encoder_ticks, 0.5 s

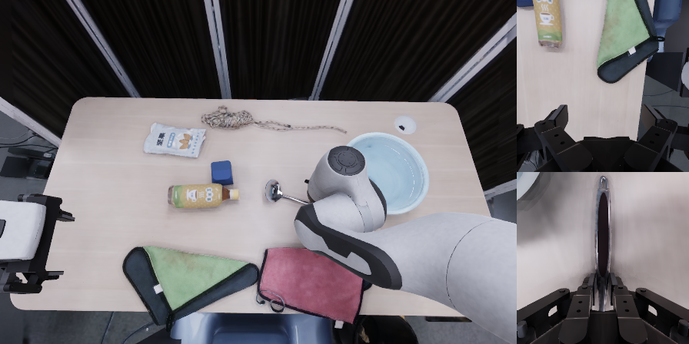R joints 16 31 13 -122 -15 151 84, 542 -135 20, 0 -1 -100, -98 18 0, 15. L joints 1 -41 -1 -153 0 113 44, 330 360 318, 2 1 -100, -99 -15 -2, 85. Camera 320 12 793, 37 4 -93, 12 -99 1
2229,2398,2199,664,1880,3764,3001,15,2056,1576,2040,309,2049,3328,2553,85

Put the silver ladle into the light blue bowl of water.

2218,2373,2210,649,1891,3754,2993,0,2056,1576,2040,309,2049,3328,2553,85
